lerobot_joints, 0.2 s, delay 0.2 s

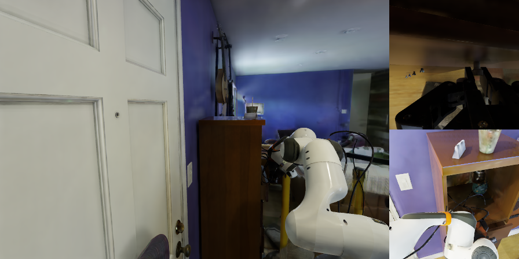R joints -79 45 4 -80 43 140 55, 772 281 -458, 24 55 -80, 89 21 41, 15. Camera -625 97 100, 87 48 -13, 48 -88 -3
{"j1.pos": -78.7, "j2.pos": 44.6, "j3.pos": 4.3, "j4.pos": -79.7, "j5.pos": 43.0, "j6.pos": 140.4, "j7.pos": 54.7, "grip.pos": 17}

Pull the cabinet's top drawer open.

{"j1.pos": -85.2, "j2.pos": 44.9, "j3.pos": 4.2, "j4.pos": -78.8, "j5.pos": 44.0, "j6.pos": 136.7, "j7.pos": 50.7, "grip.pos": 0}
